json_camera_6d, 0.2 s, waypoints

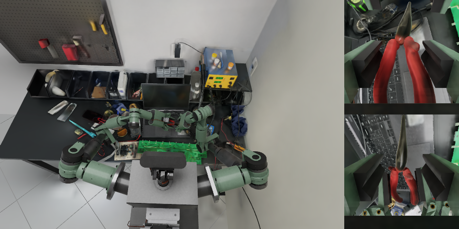R 41 63 1252, -25 17 95, -25 94 -23, 44. L -1 60 1284, 63 24 74, -14 97 -19, 45. Camera 1294, 2 -50 -87
{"right": {"position": [0.041, 0.063, 1.252], "rotation": [0.936, 0.296, 0.192, -0.249, 0.940, -0.234], "gripper": 0.044}, "left": {"position": [-0.001, 0.060, 1.284], "rotation": [0.766, -0.014, -0.642, -0.141, 0.972, -0.190], "gripper": 0.045}}

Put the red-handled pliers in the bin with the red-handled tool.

{"right": {"position": [0.042, 0.062, 1.251], "rotation": [0.939, 0.286, 0.190, -0.241, 0.943, -0.230], "gripper": 0.044}, "left": {"position": [-0.021, 0.055, 1.277], "rotation": [0.768, -0.024, -0.640, -0.134, 0.971, -0.196], "gripper": 0.000}}
